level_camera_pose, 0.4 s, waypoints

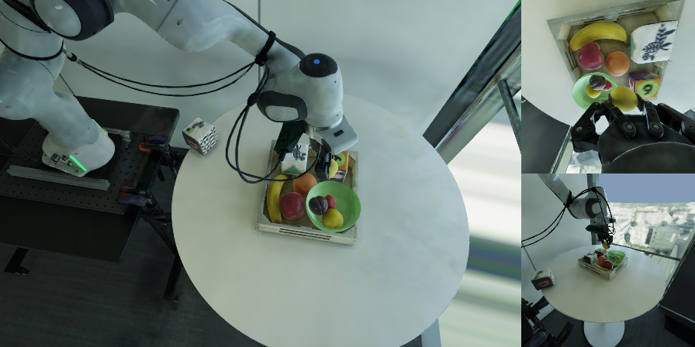R 189 724 451, 22 97 -6, 31 -1 95, 56. Camera 874, 1 86 52, 100 -1 0
R547681363522597494531499595056

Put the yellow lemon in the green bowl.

R560681344529595493525500597016
